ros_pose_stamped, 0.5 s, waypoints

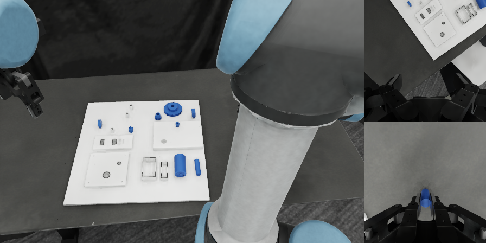R 414 -299 62, 0 0 -100, -36 -93 0, 15. L 331 250 321, 2 0 -100, -66 -75 -1, 85. Camera -130 2 726, 67 -10 -74, -15 -99 0
right_pose: {position: {x: 0.4138, y: -0.2991, z: 0.0622}, orientation: {x: -0.983, y: 0.182, z: -0.002, w: 0.001}}
right_gripper: {position: 0.0146}
left_pose: {position: {x: 0.3308, y: 0.2498, z: 0.3209}, orientation: {x: -0.936, y: 0.353, z: -0.009, w: 0.003}}
left_gripper: {position: 0.0849}

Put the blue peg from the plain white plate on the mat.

right_pose: {position: {x: 0.4134, y: -0.2985, z: 0.0520}, orientation: {x: -0.983, y: 0.182, z: -0.002, w: 0.001}}
right_gripper: {position: 0.0000}
left_pose: {position: {x: 0.3307, y: 0.2498, z: 0.3208}, orientation: {x: -0.936, y: 0.353, z: -0.008, w: 0.003}}
